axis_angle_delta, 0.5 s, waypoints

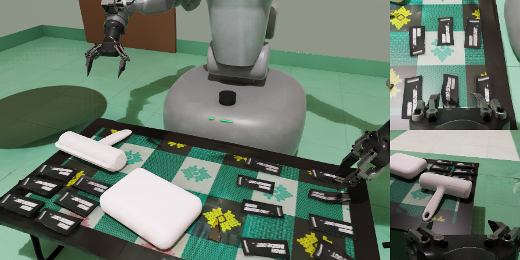R 295 -346 133, 78 19 -59, 24 -97 0, 97. L 440 351 55, 3 -43 -90, -100 -3 -2, 54. Camera 997 224 490, -78 -30 -55, -35 94 0

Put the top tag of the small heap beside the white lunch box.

left position: 1.2 0.2 -0.7; rotation: 0.34 0.24 -0.91 5.6; gripper: 5.4
